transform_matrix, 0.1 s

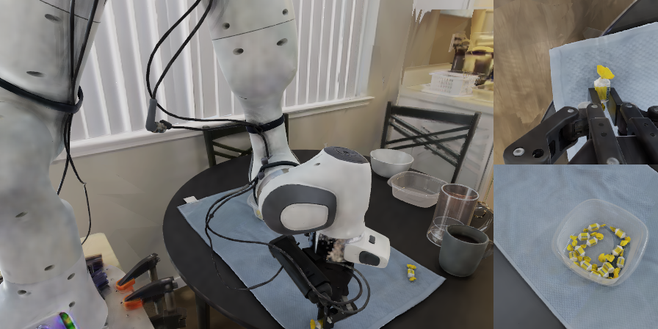R 419 -221 40, -1 -2 -100, 21 98 -2, 14. Camera 25 -525 572, 52 76 -40, 83 -56 0
matrix: -0.978 0.210 -0.010 0.419 0.210 0.977 -0.017 -0.221 0.006 -0.018 -1.000 0.040; gripper: 0.014

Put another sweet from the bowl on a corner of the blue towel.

matrix: -0.973 0.229 -0.001 0.426 0.229 0.973 0.001 -0.223 0.001 0.000 -1.000 0.017; gripper: 0.000
